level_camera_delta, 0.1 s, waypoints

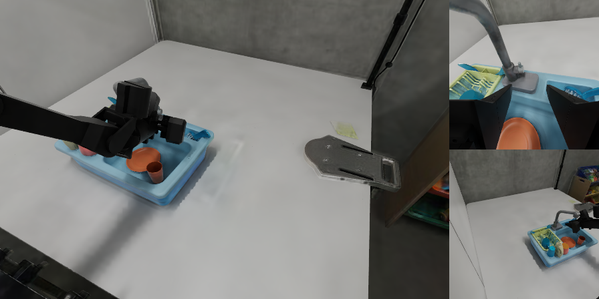R -183 412 522, 5 48 88, 98 16 -14, 49. Camera 576, 1 71 71, 100 -1 0

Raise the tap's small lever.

R501501499501499499501
